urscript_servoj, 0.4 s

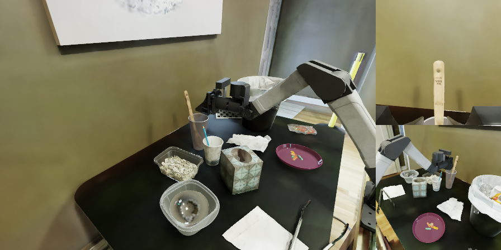R joints -3 131 85 46 -13 0, 646 8 225, 98 18 -1, 18 -98 -1, 35. Camera 138 604 546, 62 -63 -46, -72 -69 -3
servoj([-0.0477, 2.2884, 1.4826, 0.7953, -0.2322, 0.0057])
rq_move(133)

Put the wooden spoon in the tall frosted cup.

servoj([-0.0707, 2.1157, 1.3204, 0.8280, -0.2569, 0.0044])
rq_move(134)
